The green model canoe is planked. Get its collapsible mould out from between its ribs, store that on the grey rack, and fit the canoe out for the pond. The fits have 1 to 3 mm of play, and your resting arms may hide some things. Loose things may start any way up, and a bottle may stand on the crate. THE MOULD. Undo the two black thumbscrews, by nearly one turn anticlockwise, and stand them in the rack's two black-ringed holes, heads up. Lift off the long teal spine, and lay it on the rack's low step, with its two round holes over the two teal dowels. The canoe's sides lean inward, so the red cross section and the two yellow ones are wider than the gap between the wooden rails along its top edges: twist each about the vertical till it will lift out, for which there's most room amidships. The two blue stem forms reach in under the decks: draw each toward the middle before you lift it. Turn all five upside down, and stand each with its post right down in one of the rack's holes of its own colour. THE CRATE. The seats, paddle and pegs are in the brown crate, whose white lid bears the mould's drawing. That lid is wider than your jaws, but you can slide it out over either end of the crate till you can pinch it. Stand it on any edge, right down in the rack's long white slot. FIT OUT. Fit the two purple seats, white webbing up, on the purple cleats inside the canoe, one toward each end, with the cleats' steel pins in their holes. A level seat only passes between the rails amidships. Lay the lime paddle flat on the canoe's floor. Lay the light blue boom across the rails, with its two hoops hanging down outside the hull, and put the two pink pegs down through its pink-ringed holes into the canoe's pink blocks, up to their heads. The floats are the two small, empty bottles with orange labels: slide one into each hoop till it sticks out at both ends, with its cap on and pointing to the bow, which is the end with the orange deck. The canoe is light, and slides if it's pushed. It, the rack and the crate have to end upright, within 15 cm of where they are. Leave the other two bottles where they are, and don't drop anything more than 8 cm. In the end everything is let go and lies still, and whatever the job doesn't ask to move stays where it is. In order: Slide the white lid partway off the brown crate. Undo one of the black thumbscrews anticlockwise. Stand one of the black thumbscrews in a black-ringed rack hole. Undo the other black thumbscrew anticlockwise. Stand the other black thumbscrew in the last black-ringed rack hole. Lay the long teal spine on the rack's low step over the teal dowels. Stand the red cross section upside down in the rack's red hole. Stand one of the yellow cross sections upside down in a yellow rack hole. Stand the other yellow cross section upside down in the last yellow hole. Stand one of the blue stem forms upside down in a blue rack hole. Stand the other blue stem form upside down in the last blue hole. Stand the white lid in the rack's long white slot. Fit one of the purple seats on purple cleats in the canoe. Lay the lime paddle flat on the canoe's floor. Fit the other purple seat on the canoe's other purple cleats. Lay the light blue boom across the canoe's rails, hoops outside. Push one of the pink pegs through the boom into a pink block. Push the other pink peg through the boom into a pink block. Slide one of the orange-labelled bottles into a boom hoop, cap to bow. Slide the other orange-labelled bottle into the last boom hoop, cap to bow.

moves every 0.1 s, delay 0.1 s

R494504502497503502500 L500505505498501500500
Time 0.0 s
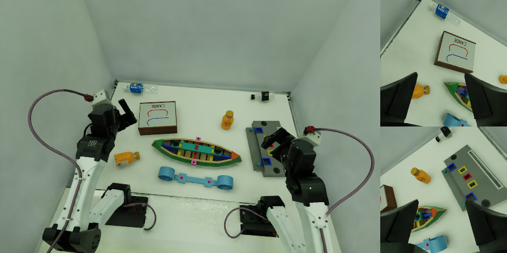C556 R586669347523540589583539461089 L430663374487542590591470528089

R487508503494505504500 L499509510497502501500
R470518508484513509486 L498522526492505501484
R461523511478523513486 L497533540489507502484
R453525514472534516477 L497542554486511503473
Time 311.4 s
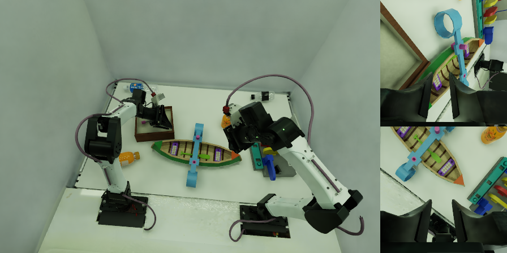C556 R542669346467583546581500559037 L476706392580558516560424475029

L462489516453447508500
L461493516454445508500
L461497517456443508500
L460499518458442508500
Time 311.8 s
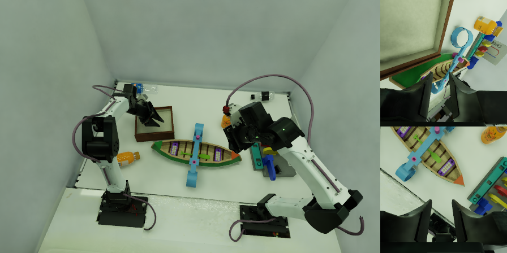C556 R542669346467583546581500559037 L464704395563575521565434539029

L459504519460440508500
L458507519461438509500
L458510519464437510500
L457510519466436511500
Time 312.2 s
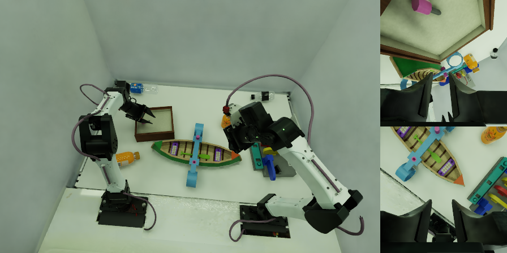C556 R542669346467583546581500559037 L451705400540590518529469590029

L456513519470435513500
L454516518472434515500
L464523515479448512500
L475529512486462509500
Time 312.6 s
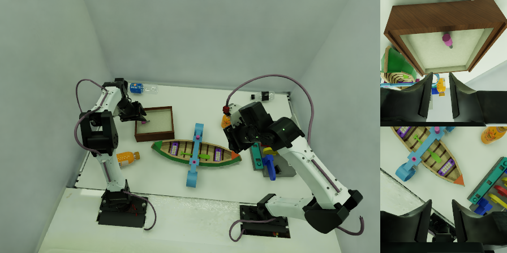C556 R542669346467583546581500559037 L440709405518598509478495597029

L486527508492477505500
L492522507496485503500
L495516505498491502500
L497512505499494501500
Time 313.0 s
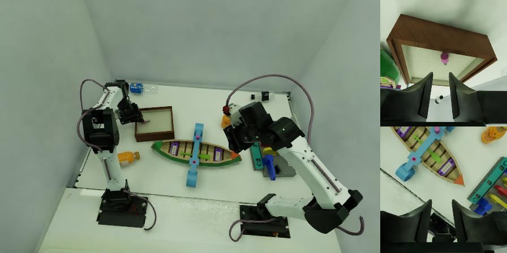C556 R542669346467583546581500559037 L437714406514599505463501593029

L498510505500496501500
L499509504500496501500
L499509504500497500500
L499508503500497500500
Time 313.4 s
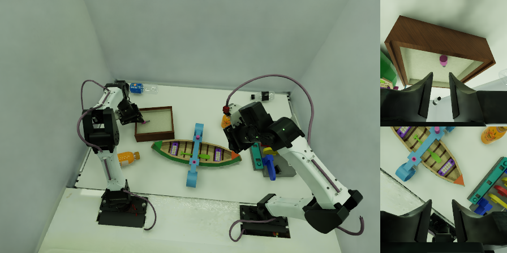C556 R542669346467583546581500559037 L437715406513599505461500592029

L499506503
L500505502
L500502502
hold
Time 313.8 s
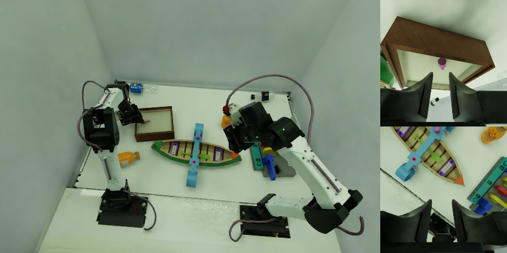C556 R542669346467583546581500559037 L436717407513599505459500591029

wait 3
L500503500
L501506501
L501510501
L501513501
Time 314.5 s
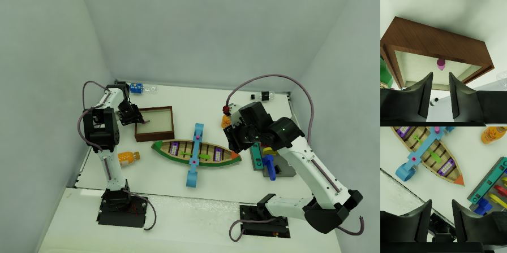C556 R542669346467583546581500559037 L436717407513599506459500591029

L501513501
L501512502
L501510502
L501510502
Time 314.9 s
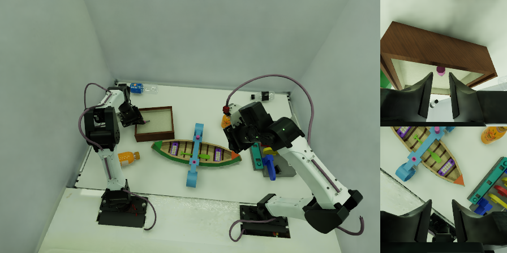C556 R542669346467583546581500559037 L436721407513599505459501591029

L502509501
L502509501
L502506500
L502504501
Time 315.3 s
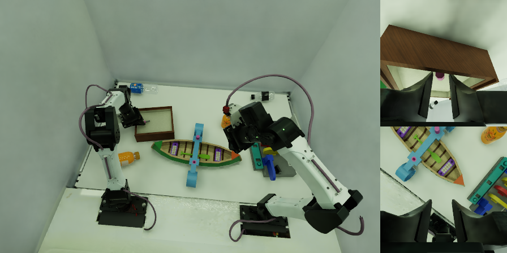C556 R542669346467583546581500559037 L436724408513599505458500591029

L502502500
L502502500
L502502499
L502501499
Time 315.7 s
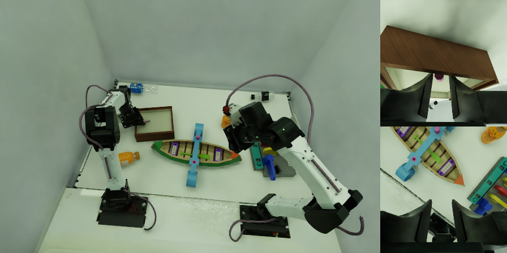C556 R542669346467583546581500559037 L437724408512599506458500591029

L502501499
L502501499
L502501499
L502501499
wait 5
L500500500500499500470
